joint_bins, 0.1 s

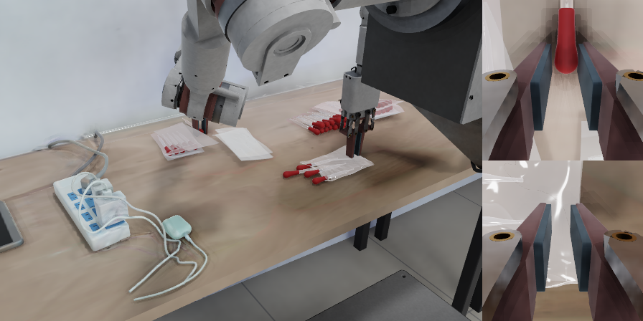R joints 119 -95 -115 -101 11 130 33, 315 -120 29, -1 1 -100, -2 -100 -1, 12. L joints -130 -104 129 -60 -12 96 -41, 629 119 16, 8 0 -100, 0 -100 0, 17. Camera -372 612 569, 74 -45 -50, -53 -85 -1

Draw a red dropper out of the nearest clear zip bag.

128 128 128 128 128 128 128 40 128 128 128 127 128 130 128 78
